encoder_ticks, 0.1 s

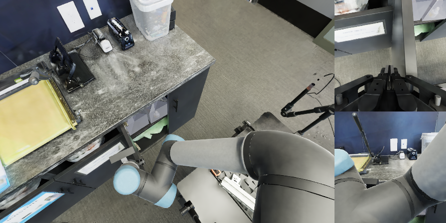R joints -145 -49 104 -160 -104 40, 505 439 330, 34 -5 -94, -13 -99 1, 1. Camera 298 384 1147, 37 -25 -89, -56 -83 0
393,1496,3226,226,870,2506,1

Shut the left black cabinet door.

386,1492,3239,217,871,2501,0
